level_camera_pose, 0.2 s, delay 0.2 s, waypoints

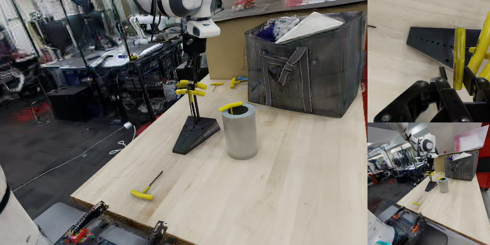R -27 283 788, -22 97 6, 29 0 96, 28. Camera 505, -10 47 88, 98 20 0
R493571447478597506529500596028

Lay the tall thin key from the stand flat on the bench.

R494571448477597507530501595020
